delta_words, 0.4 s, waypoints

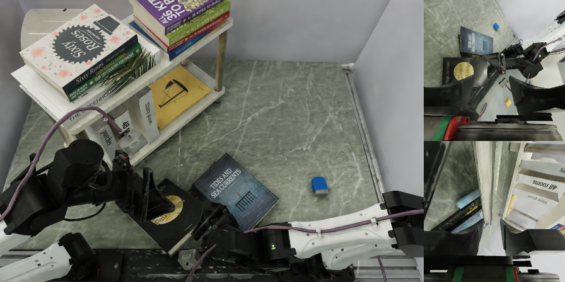R 26 836 294, -60 58 55, -43 -82 38, 39. L -86 680 273, 82 46 34, 57 -55 -61, 85. Camera 957, 3 86 52, 100 -4 0

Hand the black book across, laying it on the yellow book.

R up 3 near 7 tipaway 4 ccw 2 tipleft 7 close 35 L down 1 tipaway 0 open 1
